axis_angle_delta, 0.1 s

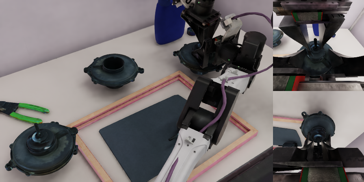R 423 -228 134, 12 2 -99, 17 -98 0, 31. L 419 -235 102, 100 2 -3, 2 -100 1, 88. Camera -191 418 705, 62 -39 -68, -53 -85 0

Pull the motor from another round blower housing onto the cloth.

right position: 0.0 0.0 0.0; gripper: 3.1
left position: 0.1 0.3 -1.7; rotation: 0.80 0.40 0.45 1.9; gripper: 5.7
